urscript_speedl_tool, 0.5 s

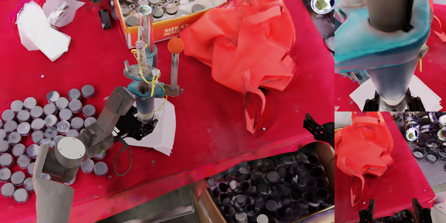R 352 896 398, -5 58 81, 100 -1 7, 70. L -53 1011 452, 63 51 58, 68 0 -73, 45. Camera 1072, 0 91 42, 100 0 0

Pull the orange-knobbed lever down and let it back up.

speedl(in_tool([0.000, 0.000, 0.000, 0.00, 0.00, 0.00]), a=5) # right
rq_move(0) # right
speedl(in_tool([-0.001, 0.000, -0.042, 0.00, 0.00, 0.00]), a=5) # left
rq_move(86) # left
